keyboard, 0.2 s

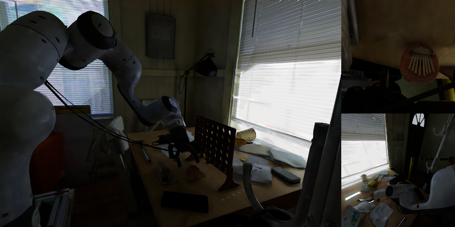R 89 370 657, 29 72 -63, 90 0 43, 88. Camera 430, 0 21 98, 100 -2 0

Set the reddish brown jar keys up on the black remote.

> d2 f6 s5
